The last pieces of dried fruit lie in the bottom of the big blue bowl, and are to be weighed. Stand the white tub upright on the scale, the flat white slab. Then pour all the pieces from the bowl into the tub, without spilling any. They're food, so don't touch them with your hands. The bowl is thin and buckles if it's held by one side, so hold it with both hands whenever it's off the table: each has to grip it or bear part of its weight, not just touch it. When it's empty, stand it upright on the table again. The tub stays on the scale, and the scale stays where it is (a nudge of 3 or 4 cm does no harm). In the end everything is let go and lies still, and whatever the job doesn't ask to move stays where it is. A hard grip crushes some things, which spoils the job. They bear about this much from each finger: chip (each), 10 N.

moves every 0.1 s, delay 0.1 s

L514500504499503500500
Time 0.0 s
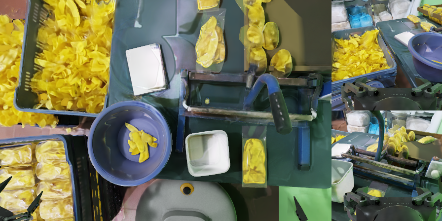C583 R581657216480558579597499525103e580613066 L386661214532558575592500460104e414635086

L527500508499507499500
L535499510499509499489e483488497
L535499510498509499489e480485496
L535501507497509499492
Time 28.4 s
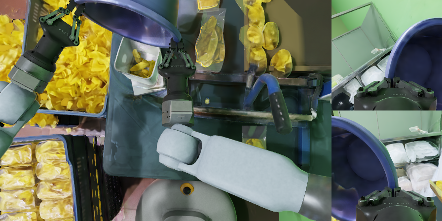C583 R495641317498518598599515499006e575594217 L446617330555500583568557454006e377576191

R500501497 L499502494
R499502497502500499495e501511496 L499503494502501499495e497510494
R500501497503500499495e502514495 L500502494503501499495e497512494
R501503498 L500504495
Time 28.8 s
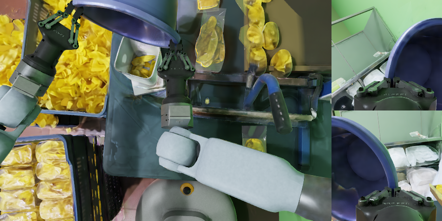C583 R494641315499515599599514499006e575596217 L445618328556496583569557456006e376578189

L500501498
hold
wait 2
R502501505495501502495 L504501508495500502495
R504503509490501503495 L507502516490500504495
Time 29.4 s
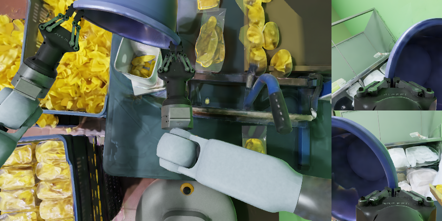C583 R494642315499518598599515499006e576597216 L445619329555500583569556455006e377578190

R507499514488500504495 L510498525488501505495
R508500516485500505495 L512500528485501505495
R507500517484501506495e509497498 L511501531484500506495
R506500518484501506495e505499498 L510501532484500506495e524494526
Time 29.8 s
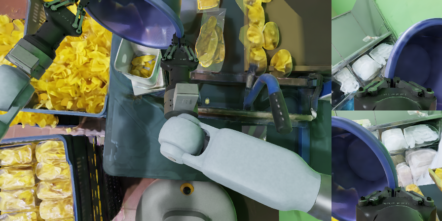C583 R496644320497537593598520495006e579594216 L448621338555519581565551444006e381574196

R506502516483500507495 L510504530483500506495e529495528
R506501514483500506495 L509505528483500505495
R499488498487501505495 L502492509487500505495
R492478482490501504495 L494481490490500504495
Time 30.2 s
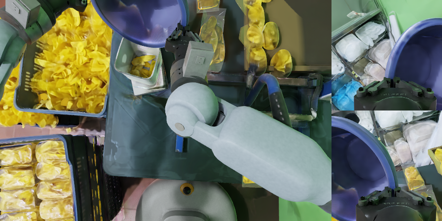C583 R498644325493560580595527488006e580592216 L452623349552545572561540431006e391569205

R490479475492499503495 L493482482491500503495
R491483473493500503495e504501498 L494486480493501503495
R490486469493501502495e501504499 L493489476493501503495
R487488467493501503495 L491490474493501503495
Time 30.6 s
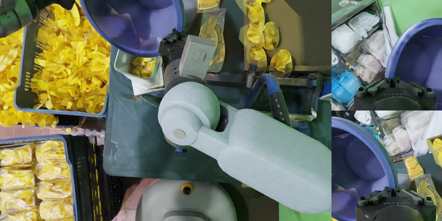C583 R495638315491568573594529484006e581590216 L450617341551555567559535427006e389563203

R492492480496500502495 L495493484496501502495e491498491
R491495479496501502495 L495497485496502502495e493501493
R490498470493502502495 L495501479493502502495
R486496466493502503495 L492499475492502503495
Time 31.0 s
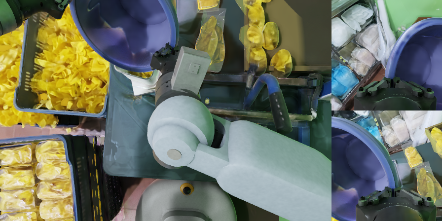C583 R490635302490575566593531479006e581590217 L447616332550563560556529422006e385560199

R491496479496501502495 L495498485495501502495
R491499478496501502495e499487503 L495501485495502502495
R488501469493502503495e498484504 L494505479493503504495
R487499466493502503495 L493504476492503504495
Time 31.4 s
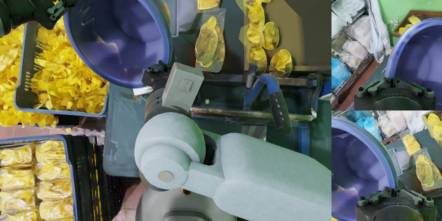C583 R486635291489580560590533473006e580587217 L445616324549570552552524418006e384557197

R491500478496501502495 L495503485495502502495
R490502478495502502495e497486503 L495505485495502502495
R487503470493503503495e495483504 L493509479493503504495
R486501467493502503495 L493508476492503504495
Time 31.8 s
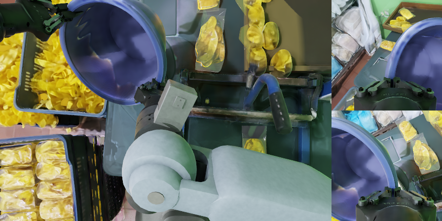C583 R483635282488584553588534467006e579584218 L443618317549575545548520415006e383555196

R491502478495501502495 L495506484494501503495
R492505478495502503495 L496510484494502503495
R490508470493503504495e499489502 L497514479492503504495
R489509465491503504495e499488502 L497517476491503505495
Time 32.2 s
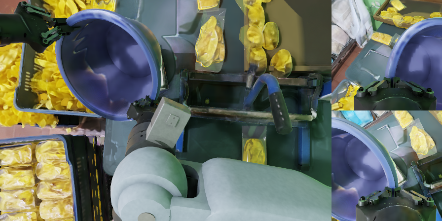C583 R478638269485588544584535459006e577583219 L441623308546582533543512411006e383553195

R494504480496501502495 L498509486495502503495
R494508479495501503495 L499513485494502504495
R492513471492503505495 L500521479492503505495e507491504
R493515466491504505495e502512498 L501524476490504506495
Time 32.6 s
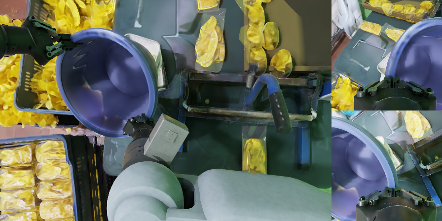C583 R475642258482591536581535453006e577582219 L441629300542588524540506408006e384551196

R495509479494502503495e502505499 L500515484494502504495
R496511481495501504495 L501517486494502504495
R496518475493503506495 L503525480492503505495
R497522469490503506495 L505531476490503506495
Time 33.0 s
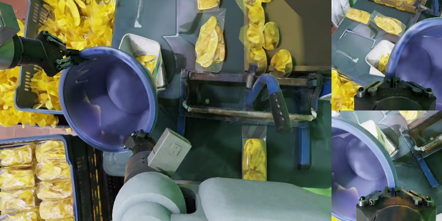C583 R474646250478593529577535447006e578587218 L441635294538591515536500407006e386549197

R497513480494502503495 L502520484493502504495
R499513483495502504495e504524492 L504520487494502504495
R499518479493503505495e507532487 L505526483492503505495e515497512
R499524473491503506495 L506534479490503506495e519498515
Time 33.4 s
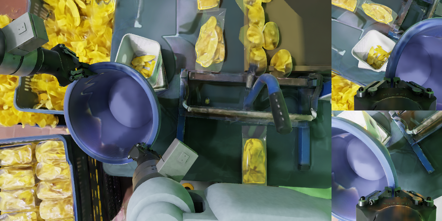C583 R473653241473594521573534441006e581595215 L443644287532595504532493406006e390550201

R498514484495502504495 L502521487494502504495
R500514485495502504495 L503521487494501503495
R499518481493502505495e507531482 L504527484493502505495
R500524477491503505495e508537477 L506534480491503506495
